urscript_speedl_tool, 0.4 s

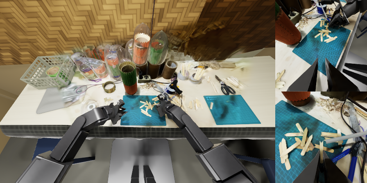R 143 598 237, -34 77 54, 84 0 54, 7. L -80 519 171, 62 69 38, 52 0 -85, 20. Base. Camera 614, 0 86 51, 100 0 0

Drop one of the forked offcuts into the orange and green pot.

speedl(in_tool([-0.005, -0.017, -0.116, 0.03, -0.05, 0.01]), a=5) # right
rq_move(255) # right
speedl(in_tool([0.000, 0.000, 0.000, 0.00, 0.00, 0.00]), a=5) # left
rq_move(202) # left
set_base([0.000, 0.000, 0.000])
